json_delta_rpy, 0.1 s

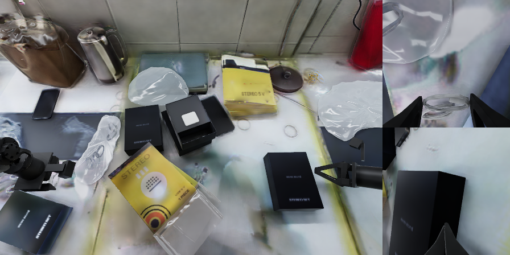R 436 -487 47, 33 72 -61, 16 -68 -71, 0. L 406 328 43, -4 0 -100, -100 -3 4, 51. Camera 254 -105 639, 49 2 -87, 1 -100 -1

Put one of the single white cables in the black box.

{"left": {"position": {"x": 7.2, "y": -11.3, "z": 17.3}, "rotation": {"roll": -0.1, "pitch": 0.1, "yaw": -2.3}, "grip": 0.52}}
